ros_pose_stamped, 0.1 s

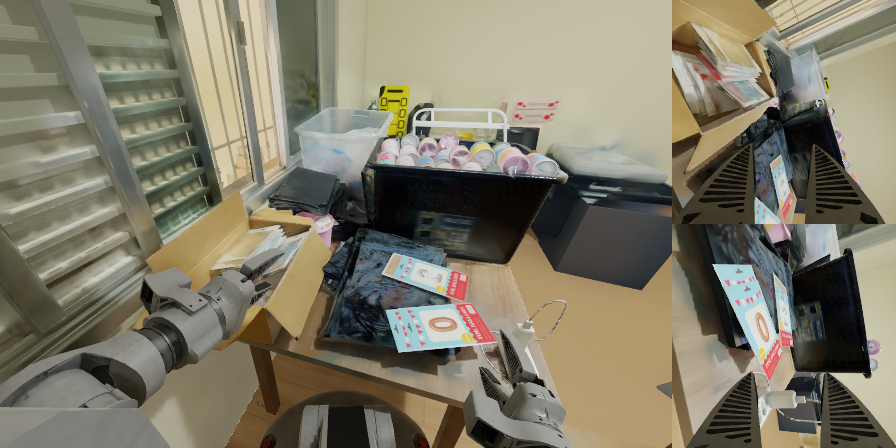R 100 -297 147, 93 -24 -27, 21 -26 94, 87. L 183 154 298, 90 -31 -30, 16 -39 91, 72. Base. Camera -237 24 649, 86 0 -50, 0 -100 0
right_pose: {position: {x: 0.1005, y: -0.2966, z: 0.1469}, orientation: {x: 0.674, y: 0.424, z: 0.417, w: 0.437}}
right_gripper: {position: 0.0869}
left_pose: {position: {x: 0.1834, y: 0.1540, z: 0.2977}, orientation: {x: 0.721, y: 0.358, z: 0.419, w: 0.420}}
left_gripper: {position: 0.0724}
base: {forward: 0.0000, left: 0.0000, turn_left: 0.000}

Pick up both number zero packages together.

right_pose: {position: {x: 0.1057, y: -0.2993, z: 0.1475}, orientation: {x: 0.655, y: 0.430, z: 0.420, w: 0.459}}
left_pose: {position: {x: 0.1863, y: 0.1505, z: 0.2995}, orientation: {x: 0.714, y: 0.366, z: 0.411, w: 0.432}}
left_gripper: {position: 0.0646}
base: {forward: -0.0001, left: -0.0001, turn_left: 0.000}
